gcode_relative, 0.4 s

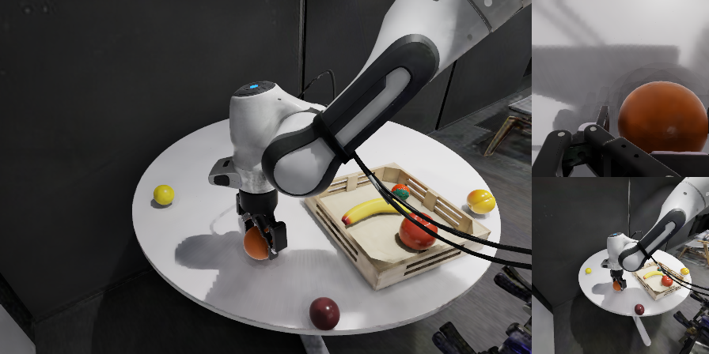R 615 284 25, -1 1 -100, -100 -1 1, 88. Camera 199 536 531, 69 -45 -56, -56 -82 -3

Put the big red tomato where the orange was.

G91 G1 X-15.6 Y-29.1 Z43.2 A0.1 B-0.1 C2.8 S87.9
